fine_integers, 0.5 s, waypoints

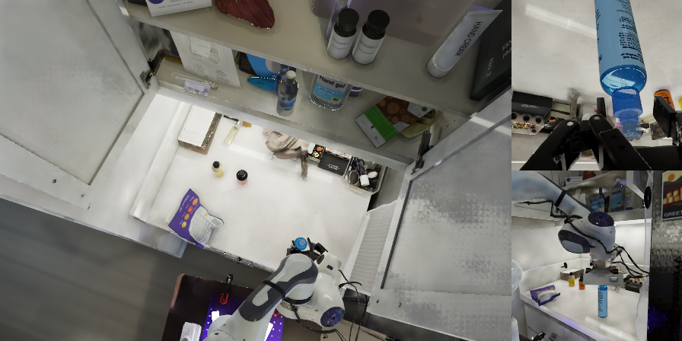R 382 -141 174, 60 24 -76, -35 94 2, 49. Camera 224 -11 1433, 29 6 -95, 19 -98 0
38153,-14055,17440,-4300,24049,1800,4928

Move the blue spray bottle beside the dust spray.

38211,-14197,17265,-4321,24111,1564,5030
